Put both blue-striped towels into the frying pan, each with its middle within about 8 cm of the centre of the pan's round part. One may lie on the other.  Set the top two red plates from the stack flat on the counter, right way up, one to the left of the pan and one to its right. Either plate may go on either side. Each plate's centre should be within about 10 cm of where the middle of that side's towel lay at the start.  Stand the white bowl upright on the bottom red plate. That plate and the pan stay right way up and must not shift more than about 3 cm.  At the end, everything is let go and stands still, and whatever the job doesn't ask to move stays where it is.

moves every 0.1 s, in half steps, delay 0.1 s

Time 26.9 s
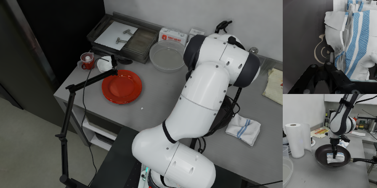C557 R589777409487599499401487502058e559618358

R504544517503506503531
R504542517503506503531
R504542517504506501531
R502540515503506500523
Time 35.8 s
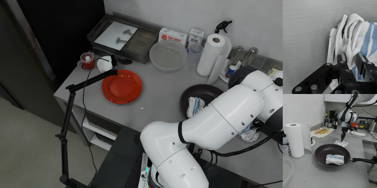C557 R657777372479597513419475553022e590632335

R480440517
R461410524
R449386529
R445394525
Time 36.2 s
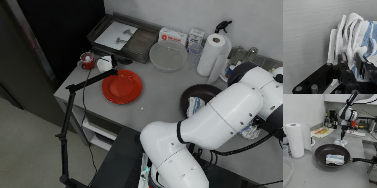C557 R656770375480597514419476553021e588626335

R444408520
R456444503
R471474493
R482494487
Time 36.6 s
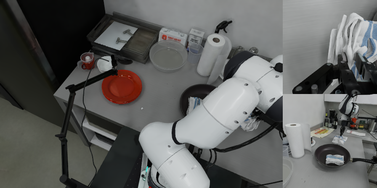C557 R650756380480597516419475552021e582616335

R491502486
R495502490
R497500494
hold
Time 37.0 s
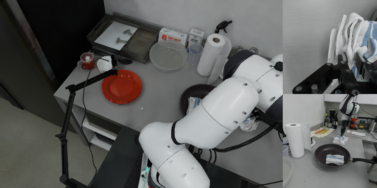C557 R649756378479597515419475553021e581614334

hold
hold
hold
hold
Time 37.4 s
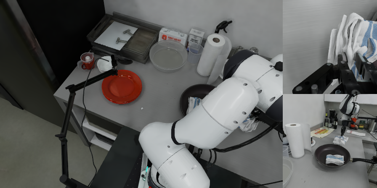C557 R648756378479597514419475553021e581614334

hold
hold
hold
hold
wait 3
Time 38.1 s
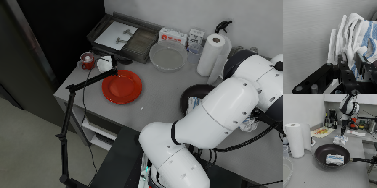C557 R648756378479597514419475552021e581614334

hold
hold
hold
hold
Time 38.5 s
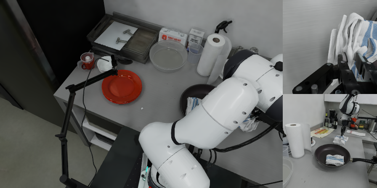C557 R649756378479597514419475552021e581614334

R486502512500494500490
R470500524500490500490
R439496550500480500490
R411494568500472500490
R389490580500466500490
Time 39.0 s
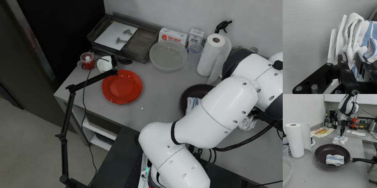C557 R645756382478597512416474548021e579614336

R378488581501464499490
R375484578501464499490
R376484574503464497490
R387494568503466497490
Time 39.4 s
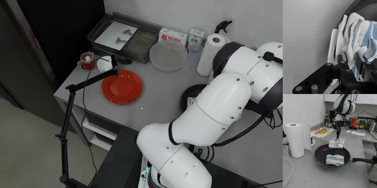C557 R628755396474596508410473533021e574612341

R394506563504468496490
R426538543504476496490
R452568523503482494490
R480590507503490494490
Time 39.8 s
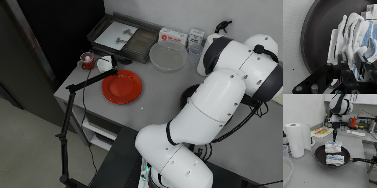C557 R613756406473596504406473520021e569611345

R497604497504492496490
R504598498504494496490
R506586505504494498490
R508558512507496498490
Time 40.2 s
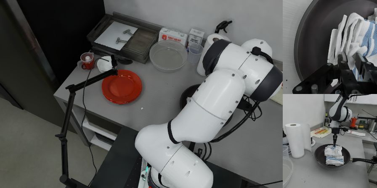C557 R611767405474597502405474519021e571617348

R508536515507496498490
R508520515507496498537
R506514514507496498540
R505512513507496498540
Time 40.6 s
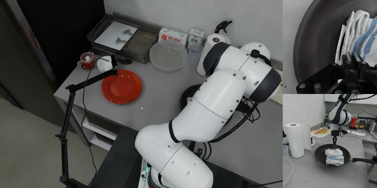C557 R612772405475597502405475519012e573621350

R502512510507496498538
R500514508506496500529
R500510506504498501520
R499506504503500500511
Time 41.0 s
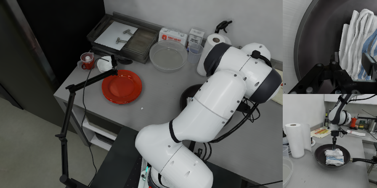C557 R612773406475597503405475517049e573621350

R500502503
hold
R497498503
hold
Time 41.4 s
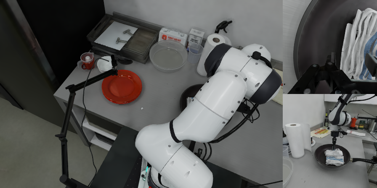C557 R613774406475597504405475516055e574622350

hold
hold
hold
hold
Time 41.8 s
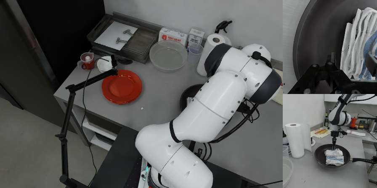C557 R612774406475597505405475517055e574622350

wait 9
R501498496
R501476496
R501454496
R500414497
R494380492
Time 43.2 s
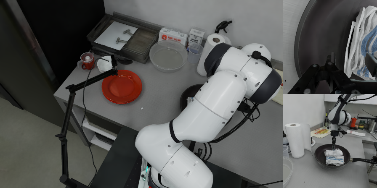C557 R613771407476597505404475516055e573620349

R488354486
R484342482
R446358491496498507500
R411380500493494510500
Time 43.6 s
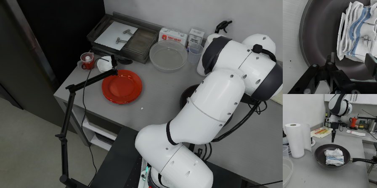C557 R614753410476597507404475515055e568610345

R368434515492488515493
R340478530492486517493
R325508538494484519494
R322522544495484520500
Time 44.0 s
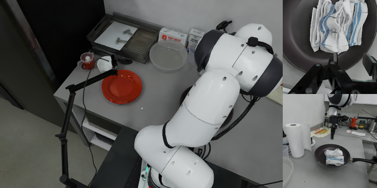C557 R596741415469595505405468508048e560602342

R328524546495484520493
R334524549495486520493
R338526553495486520493
R337530554494488519500
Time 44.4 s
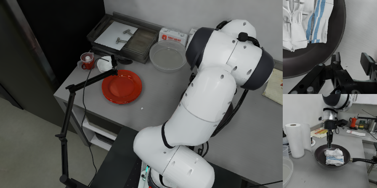C557 R569744423460591501409460498041e556602347

R340532557495490517500
R342534564495492514500
R346538571496496510500
R346542576497500506500
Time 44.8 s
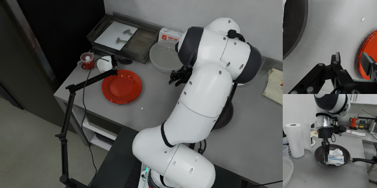C557 R543748431452588496413452491041e552606353

R353544575
R358546573
R388538563
R416532553499506501500
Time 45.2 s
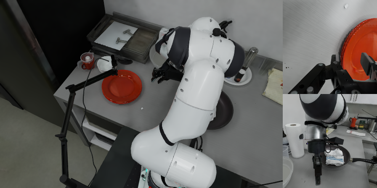C557 R519753439451587495414451489041e546611360

R456522539499506501500
R486514528499506501500
R501508520499506501500
R504506517499506501500
